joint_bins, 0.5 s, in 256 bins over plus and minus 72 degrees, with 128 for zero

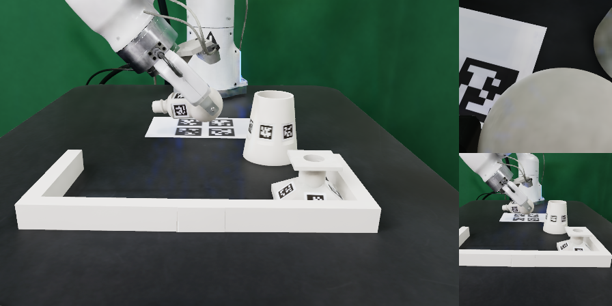R joints -14 20 -3 -144 50 127 60, 364 -23 73, -14 67 -72, 97 23 2, 60. Camera 1082 -41 249, -93 8 -35, 8 100 3

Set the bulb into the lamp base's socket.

141 113 128 132 95 127 142 61
